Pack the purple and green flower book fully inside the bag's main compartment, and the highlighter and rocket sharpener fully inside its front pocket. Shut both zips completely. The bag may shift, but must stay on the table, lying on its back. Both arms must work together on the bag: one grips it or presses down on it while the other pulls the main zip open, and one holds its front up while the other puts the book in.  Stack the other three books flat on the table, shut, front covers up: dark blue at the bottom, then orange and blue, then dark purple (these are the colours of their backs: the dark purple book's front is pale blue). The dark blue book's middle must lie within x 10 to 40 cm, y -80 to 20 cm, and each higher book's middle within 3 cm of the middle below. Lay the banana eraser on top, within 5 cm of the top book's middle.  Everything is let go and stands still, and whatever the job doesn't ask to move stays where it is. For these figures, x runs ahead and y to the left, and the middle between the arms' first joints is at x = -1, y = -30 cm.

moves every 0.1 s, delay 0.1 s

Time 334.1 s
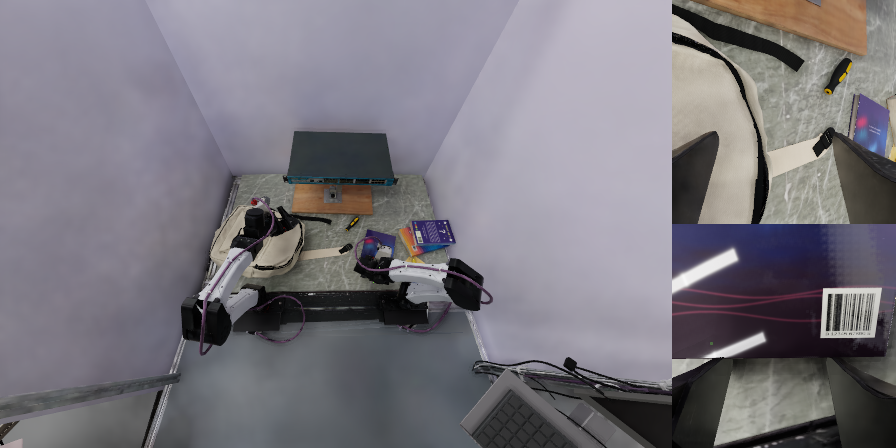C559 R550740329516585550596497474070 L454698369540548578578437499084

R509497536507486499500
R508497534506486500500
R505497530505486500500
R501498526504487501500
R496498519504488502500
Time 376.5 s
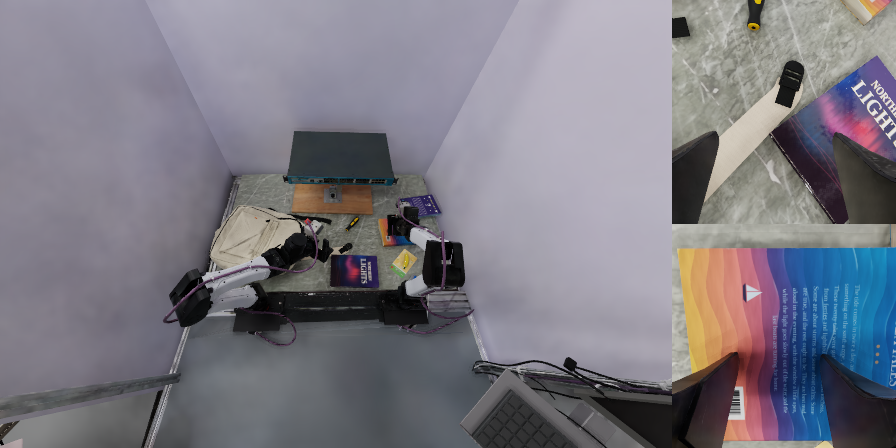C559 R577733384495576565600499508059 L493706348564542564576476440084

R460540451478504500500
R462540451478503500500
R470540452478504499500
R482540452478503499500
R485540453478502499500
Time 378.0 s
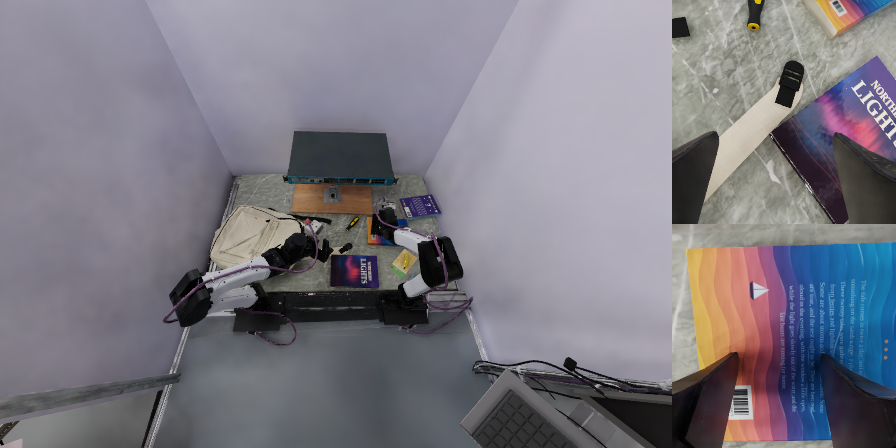C559 R560733384504574568600500494059 L493706348564542564576476440084

R493540453476494498500
R493540453476494498500
R493540453476494498500
R493540453476494498500
R493540453476494498500
R493540453476494498500
R494540453476494498500
R494540453476494498500
R486540456476494498500
R479540459476494498500
R473539463476494498500
R470538465477494498500
R479539461477495498500
R488540456477495497500
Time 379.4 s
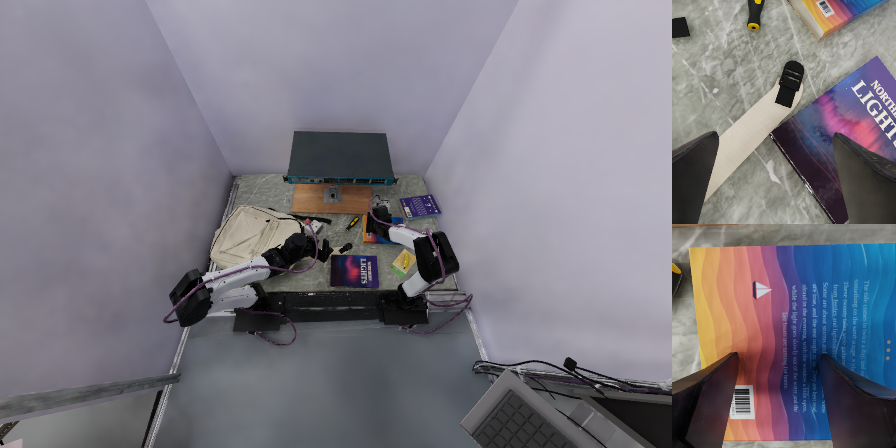C559 R553733386503574567600500495059 L493706348564542564576476440084

R495540454476496497500
R496540454476495497500
R498529465482497498500
R499519476488498499500
R500513481491499499500
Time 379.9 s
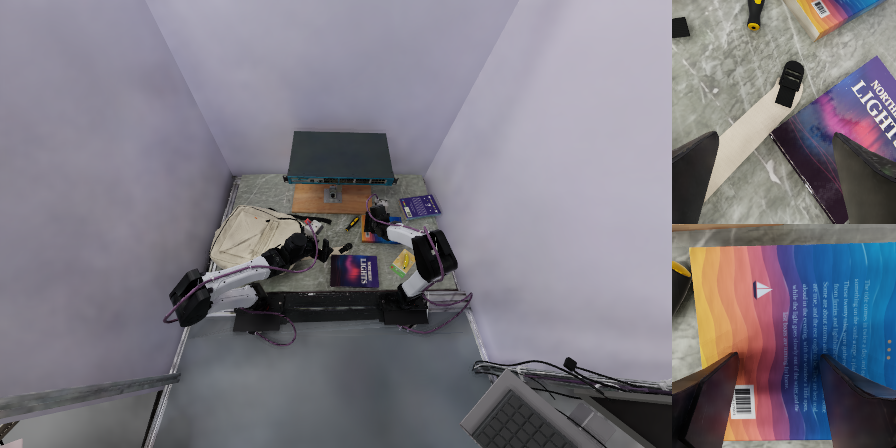C559 R552733387503574567600500495059 L493706348564542564576476440084

R501500486495500499500 L505501503496497495500
R502487491499501500500 L511502507492494490500
R502486491 L511501507492494490500
R503480485498504505510 L514497510491492486500
R502473484499507511510 L516492512490491482500
R502472485500511517508 L520491515488489479500
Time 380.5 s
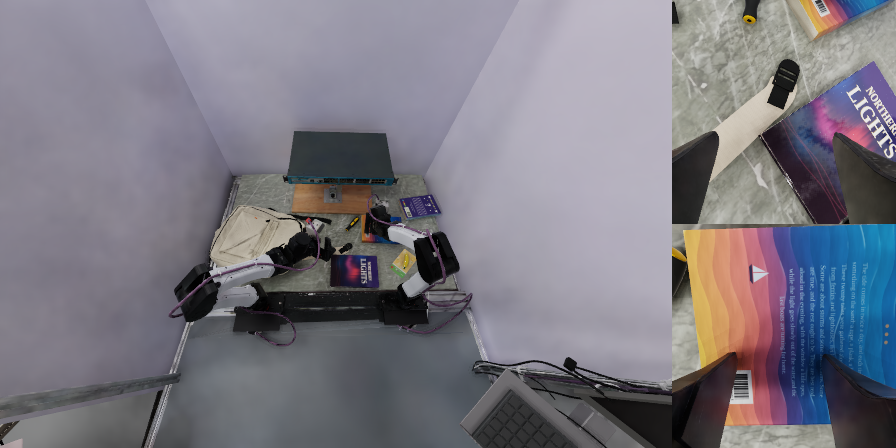C559 R552732384503577564600502494065 L495709350564544564577466446084

R503478487500513521500 L521493515486488478500
R504488487498514522500 L522493514485487477500
R503495486495514523500 L522491515485487477500
R500494487496514524500 L521490516485487477500
R499490489497514525500 L521490516485487477500
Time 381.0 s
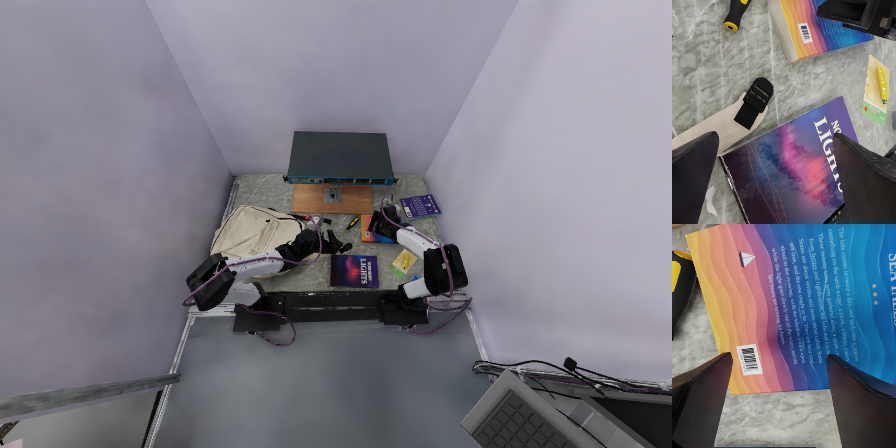C559 R555728379495578563594525477069 L503710354564542565574442465084

R498488490498514525500 L520491516485486477500
R498488491499514525500 L519493516485486477500
R498489491499513525500 L519493516485486477500
R498489491499513525500 L519493516486486477500
R497486494500513525500 L519492517486486477500
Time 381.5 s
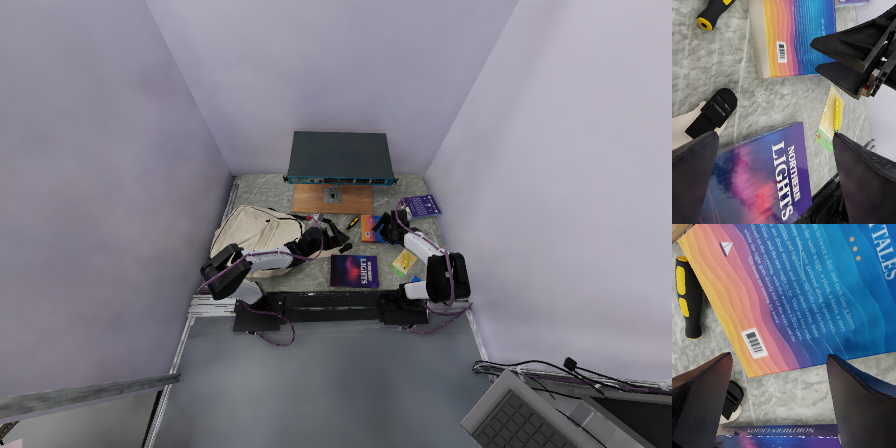C559 R557728375485579560577547458069 L511711358563540566562422488084

R497484496501513525500 L519491516486486477500
R497484497501513525500 L519491516486485478500
R497484497501513525500 L519492516485485478500
R497488497501513525500 L520493515485486478500
R497492497502513525500 L519495514485486478500
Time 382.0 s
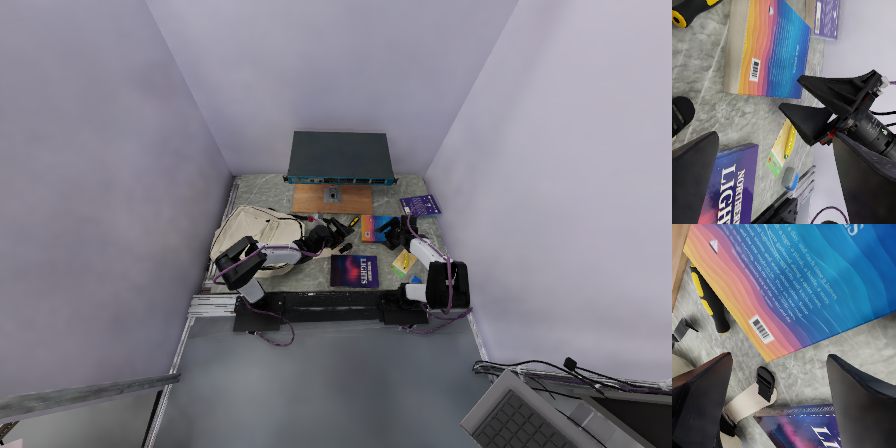C559 R558727371474576560552563442069 L518711364561538569542410512084

R496497499503509519500 L515495512487488482500
R496498503504505512500 L511495509490490485500
R495496508506502507500 L507493507493492488500
R497497509506501504500 L505495506495494491500
R498502507505501503500 L504497505496495493500
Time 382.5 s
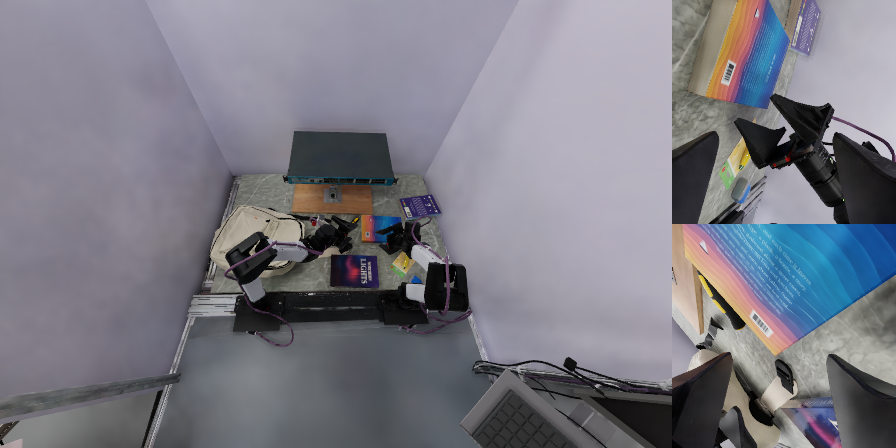C559 R557729369468572562533570436069 L523711367560537571523407529084

R499503505504500502500 L504498504497496494500
R499503505504500502500 L504498504497496495500
R500501506504500501500 L504498503497496495500
R500499506504500501500 L503498503498497496500
R499496506504500500500 L501499502499497497500
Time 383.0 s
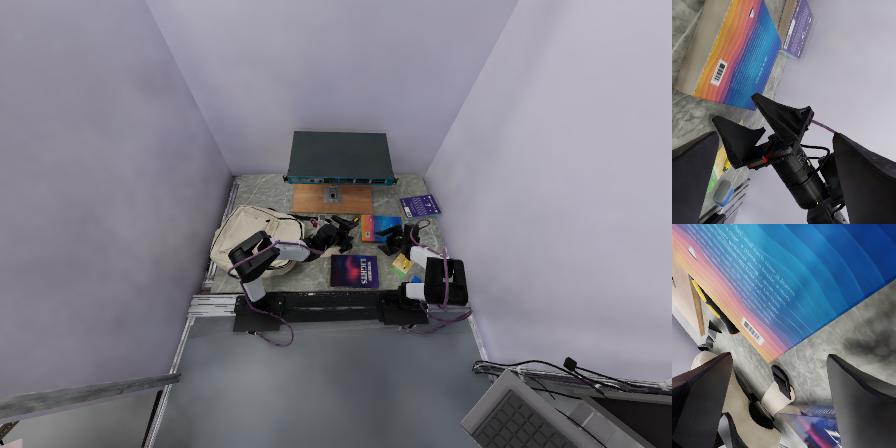C559 R557733369467571562531571436069 L525710369560537571517407533084

R499495505503500500500
R499495504
R500496503
R500496503
R500496503
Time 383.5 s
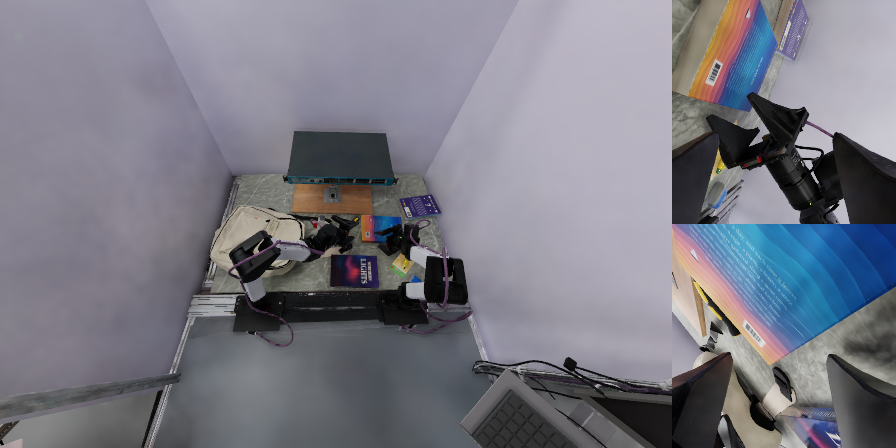C559 R557733370467570563530571437069 L525710369559536572514407534084

R499496503
R500496503
R500497502
R501497502
R500497502
R500497502
R500497502
R501498502
R501498502
R500498502
R500498502
R500498502
R501498502
R500498501
R500498501
hold
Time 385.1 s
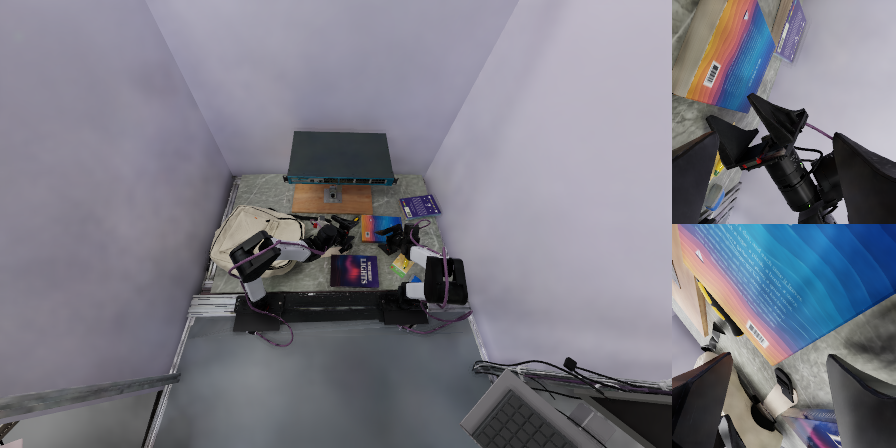C559 R557732370467569564530572438069 L525710369559535573514407534084

hold
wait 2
R498508505
R496515509
R496516516
R496513520
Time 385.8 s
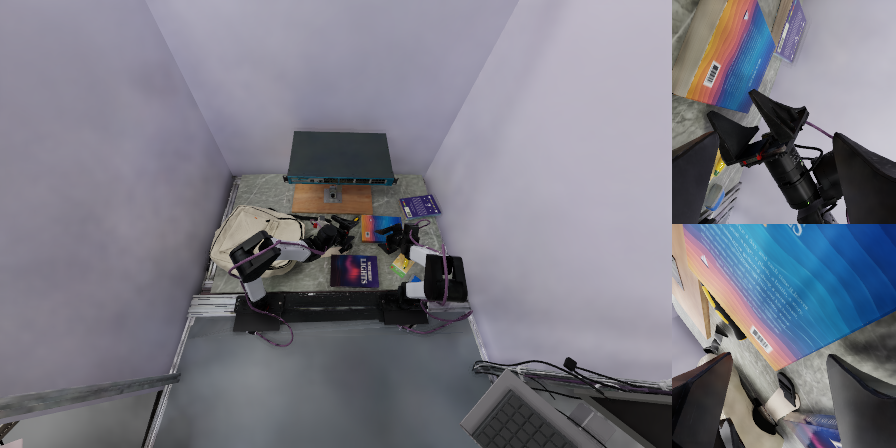C559 R557734372467569564530572438069 L525710369559535573514407534084

R498504526
R499502527
R499502520
R499502512
R500492515507500499500
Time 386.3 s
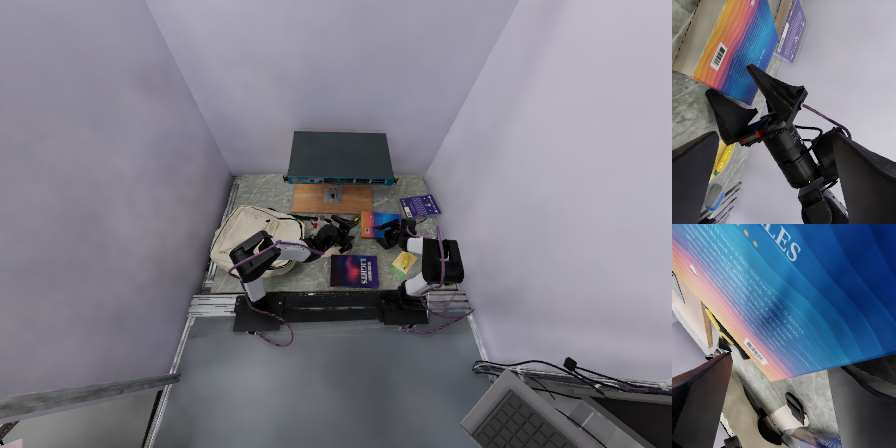C559 R556736379466570563530572437070 L525710369559535573514407534084

R500483522511501499500
R501474530516501499500 L508509500496498497500
R501465537520501499500 L516516501493496493500
R501466535519501499500 L523523503492494490500
R500467534519501499500 L527519507493493488500
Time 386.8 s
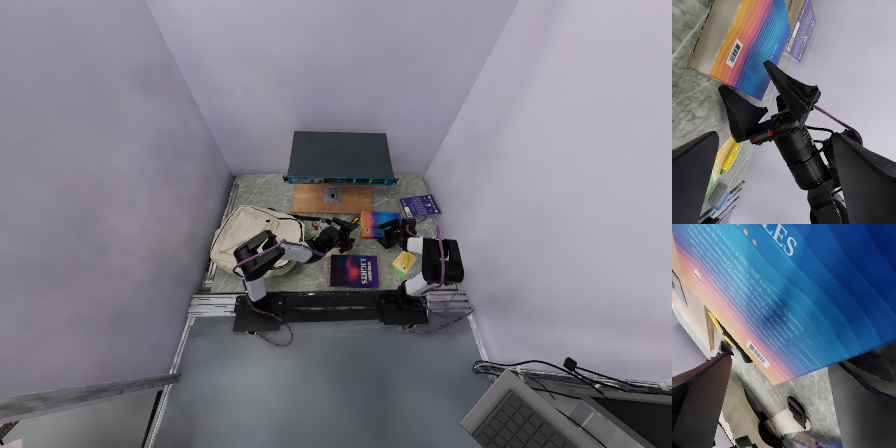C559 R557735380467569564530572437071 L527716368559539571514409539084

R500461534519500499500 L528506514497493487500
R499455534520500500500 L529496518501494487500
R499449534521500500500 L521486517503495489500
R499444534522500500500 L514482514504495491500
R499439535522500500500 L508478511503496493500
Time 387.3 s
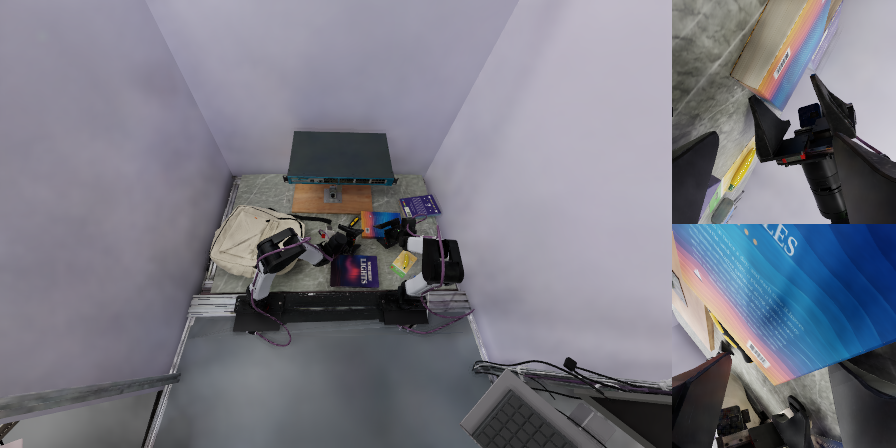C559 R557735380467570564530572437071 L534728368558542570509412546084

R500437536522500500500 L508477510503497493500
R500438536521501499500 L507479509503497494500
R500440535521501499500 L507480509503497494500
R500442535521501499500 L506482508503498495500
R500447534521501499500 L504487505502499496500
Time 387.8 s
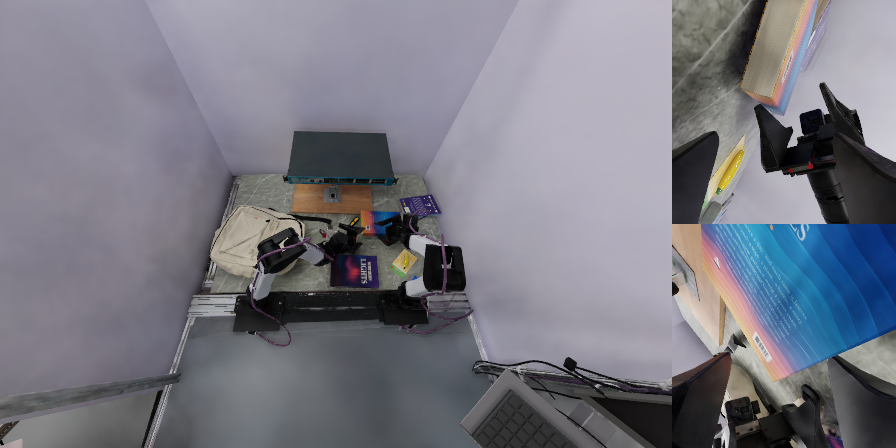C559 R557728380467570564530572437071 L535725370558538572504410544084

R501449534520501499500 L501494502
R501449534519501499500 L500498501
R501449534518501499500
R502448533517501499500
R502452532518501499500
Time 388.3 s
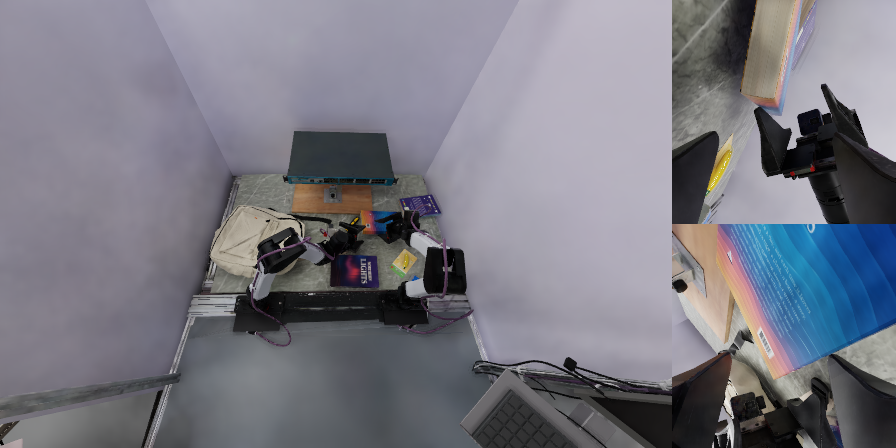C559 R557724381467571563530571436071 L536723371558536573501410543084

R501456531519501499500
R502461530519501499500
R502465529518501498500
R502466529518501498500
R502466529518502498500
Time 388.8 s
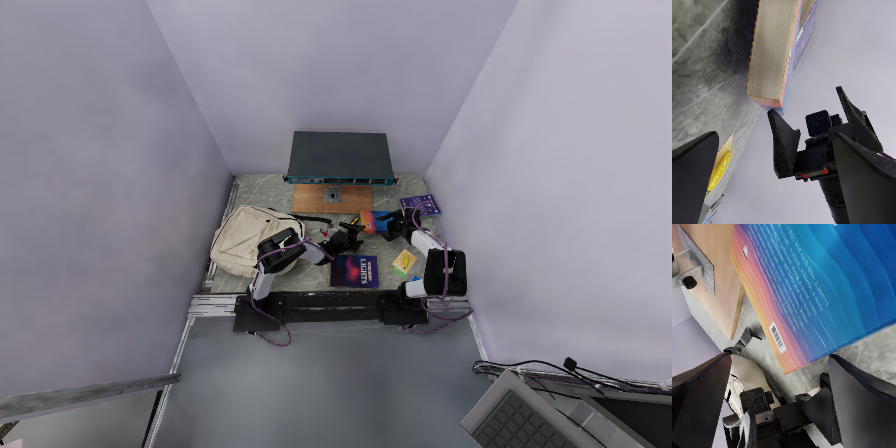C559 R557721382466570563530571437071 L536723371558536573501410543084

R502466529518502498500
R503466529518502498500
R503467529518502498500 L506503507
R502466529518501498500 L513506515
R503466529518501498500 L519510521
R503466529518502498500 L519521523499500503500
R502467529518502498500 L515527524498500505500
R503466529518502498500 L514529524497500505500
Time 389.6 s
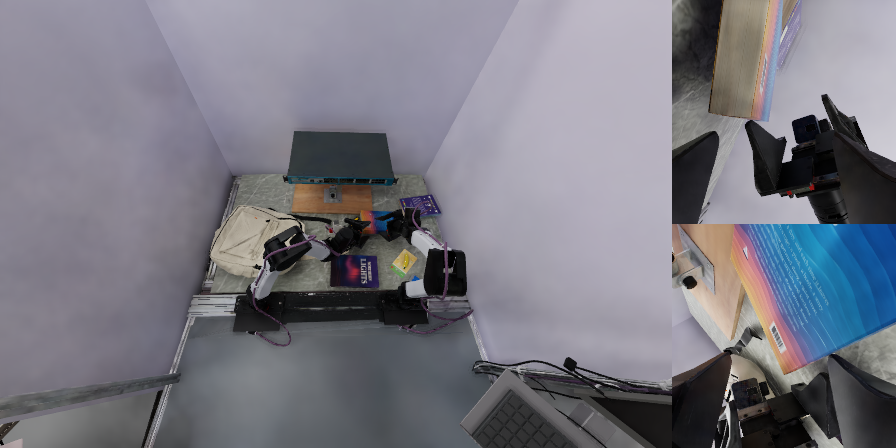C559 R557721382466570563530571437071 L543721377559531574497409541084

R503466529518501498500 L515528524497501505500
R503466529518502498500 L515529523497501506500
R502466528518501498500 L509527515497501506500
R501466528518500499500 L502523508497501506500
R495464527519497500500 L498520503497501506460
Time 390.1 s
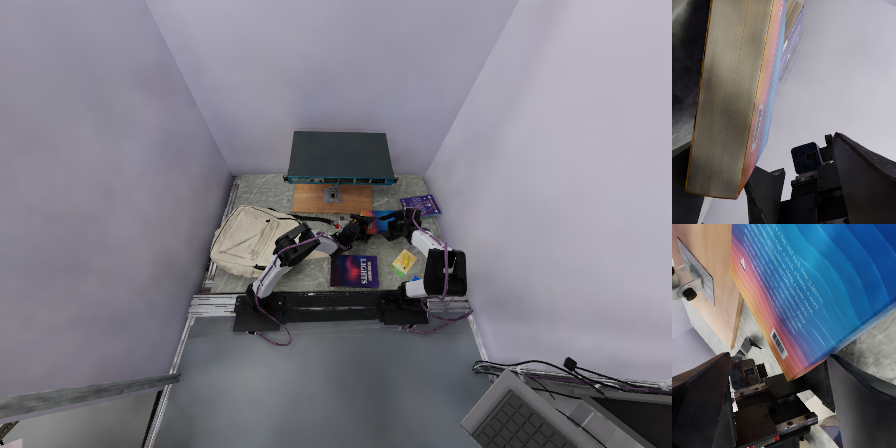C559 R559722383471571564529570435071 L550725385559531574496409541084

R494464526519497501500 L496519503497501506460
R493463526519497501500 L496519503498501506460
R496469524517498500500 L497509505500500503460
R499471524516499499500 L497506505500500502460
R500473524516500499500 L498502506501499501473
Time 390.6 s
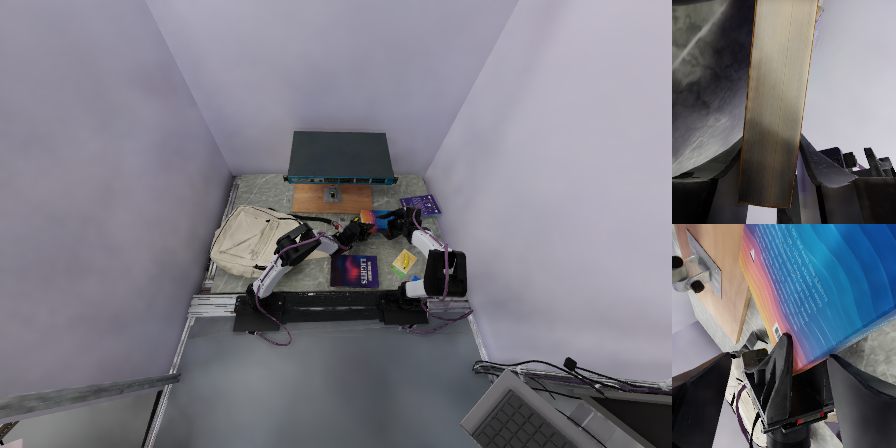C559 R557719384468569565529573438071 L550729384559536572501410544028

R500475523515500498500 L497503504500500501474
R500477521514500498500 L497505502500499501474
R500478520514500498500 L498506501
R500478520514500498500 L498506501
R500487508509500499500 L498506501
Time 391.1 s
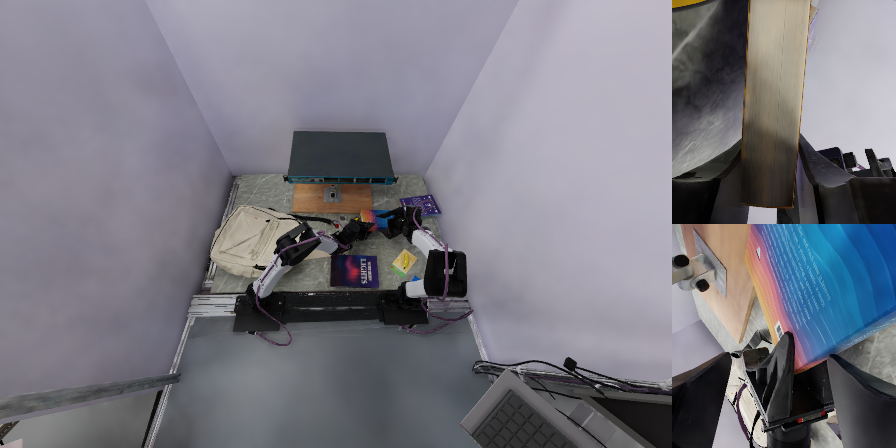C559 R557718384468568566529574439071 L550728385559535573501410543027

R499494497505499499500 L498506501
R498499489502499500500 L497506501
R498505485 L497506501
R502514478495499500500 L497505501
R506522473491499500500 L497505501
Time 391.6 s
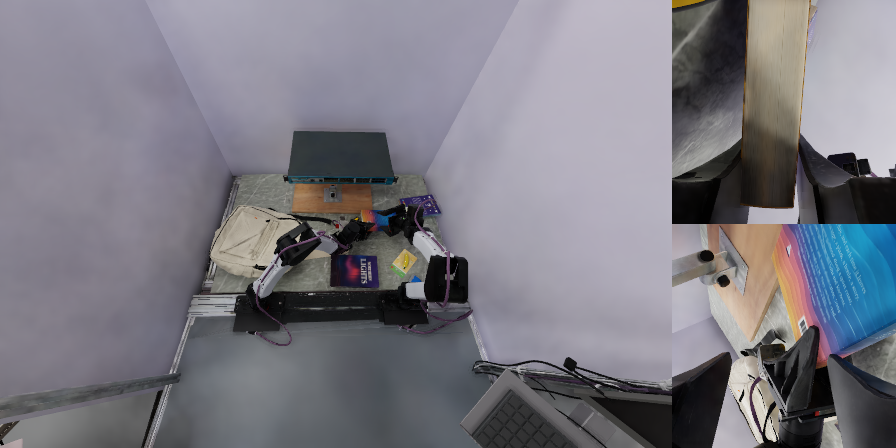C559 R557712385468562572529579445071 L550728385560534573501409542026

R508524471489499500500 L497505501
R508525470489499500500 L497505501
R507526470488499500500 L497505501
R505527471488498500500 L497505501
R504527472488498500500 L497505501
